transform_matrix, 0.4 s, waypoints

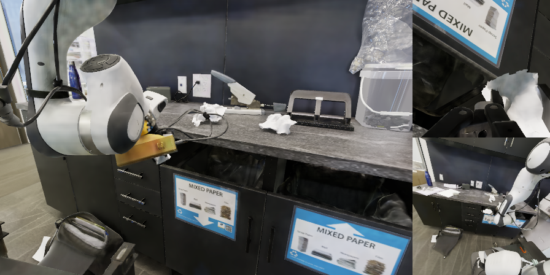R 569 29 -38, 61 2 -79, -35 90 -25, 34. Camera 34 -242 223, 92 21 -32, 23 -97 1
matrix: -0.707 -0.350 0.614 0.569 -0.429 0.903 0.022 0.029 -0.562 -0.248 -0.789 -0.038; gripper: 0.034

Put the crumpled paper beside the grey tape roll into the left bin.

matrix: -0.728 0.037 0.685 0.666 -0.165 0.960 -0.227 -0.053 -0.666 -0.278 -0.692 -0.116; gripper: 0.000
